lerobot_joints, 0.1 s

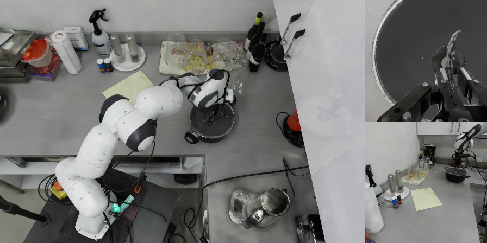R joints -28 37 -1 -93 -3 131 3, 603 -344 148, -1 -4 -100, 50 86 -4, 19. Camera -122 -452 1474, 42 16 -89, 35 -94 0
{"j1.pos": -28.4, "j2.pos": 36.7, "j3.pos": -1.0, "j4.pos": -93.2, "j5.pos": -3.2, "j6.pos": 131.0, "j7.pos": 3.3, "grip.pos": 22}

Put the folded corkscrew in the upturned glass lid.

{"j1.pos": -30.1, "j2.pos": 38.6, "j3.pos": -0.1, "j4.pos": -91.7, "j5.pos": -0.7, "j6.pos": 130.8, "j7.pos": 0.6, "grip.pos": 0}
